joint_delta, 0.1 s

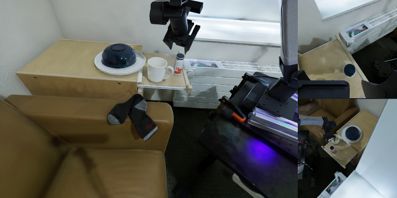R joints 20 126 97 -67 44 100, 404 57 111, 17 -68 -71, -97 -23 -1, 71. Camera 92 573 390, 46 -51 -72, -70 -71 6

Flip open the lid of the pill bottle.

R500501499497502496499
